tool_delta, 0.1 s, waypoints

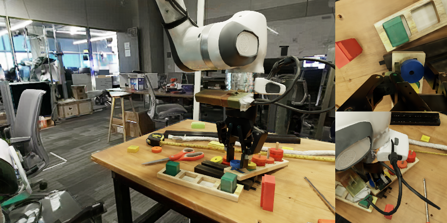R 167 240 489, -7 99 -8, -52 4 85, 35. Camera 298, -1 22 98, 100 3 0

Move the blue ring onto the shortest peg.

R499500508499499500465
